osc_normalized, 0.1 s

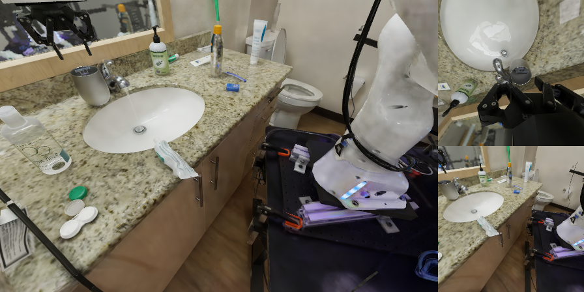R 782 -112 166, 11 -13 -99, 74 68 -1, 60. Camera 301 339 355, 9 -70 -71, -98 -17 5

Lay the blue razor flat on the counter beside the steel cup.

[0.003, 0.002, -0.039, -0.001, 0.001, 0.015, -0.43]
